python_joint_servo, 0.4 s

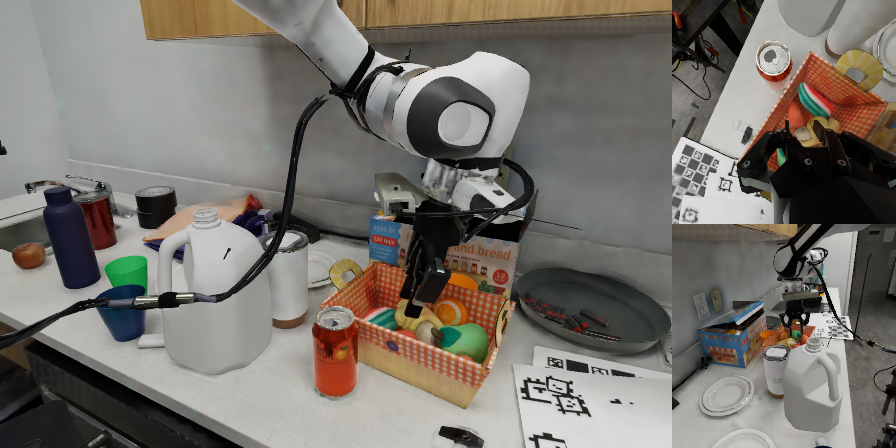R joints 0 31 -11 -98 16 115 29, 608 -63 115, -19 18 -97, 71 71 -1, 47. Camera 178 -348 448, 64 67 -38, 72 -70 -1
arm.servo_j([0.005, 0.545, -0.189, -1.711, 0.279, 2.010, 0.503])
arm.gripper.move(0.047)

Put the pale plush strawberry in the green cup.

arm.servo_j([-0.008, 0.578, -0.179, -1.679, 0.262, 2.012, 0.503])
